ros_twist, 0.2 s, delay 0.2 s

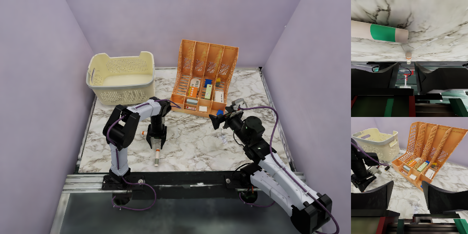R 269 -165 229, 89 45 -10, 45 -89 1, 85. L 177 141 43, -36 3 -93, -4 -100 -2, 49. Camera -173 45 944, 50 -1 -86, -1 -100 0

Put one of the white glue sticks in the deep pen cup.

right_twist: {linear: {x: 0.000, y: 0.000, z: 0.000}, angular: {x: 0.00, y: 0.00, z: 0.00}}
right_gripper: {position: 0.086}
left_twist: {linear: {x: -0.007, y: -0.001, z: -0.026}, angular: {x: 0.00, y: 0.00, z: 0.00}}
left_gripper: {position: 0.049}
